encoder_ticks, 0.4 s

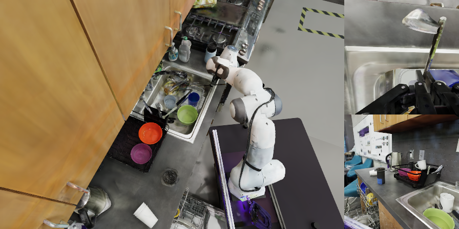R joints -84 34 -5 -95 19 125 -75, 671 58 168, -4 20 -98, -91 41 12, 8. Camera -182 421 1445, 45 -4 -89, -10 -99 0
1087,2432,1993,971,2261,3465,1191,8

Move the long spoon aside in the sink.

1088,2402,1976,956,2230,3436,1196,0
